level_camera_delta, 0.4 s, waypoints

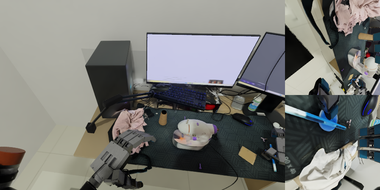R 691 706 355, 40 90 20, -75 44 -48, 83, tips -100 -57 141, -129 -154 145, -100 -170 142, -73 -188 139. L -22 589 216, 42 91 0, 10 -5 99, 145, tips -105 36 147, -158 206 126, -127 222 126, -95 235 127. Base. Camera 743, -1 66 75, 100 1 0

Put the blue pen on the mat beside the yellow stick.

R492492495500500500504t499507504i500501500m500501500r500501500 L500500500500500500499t500500500r500500500 B500500500
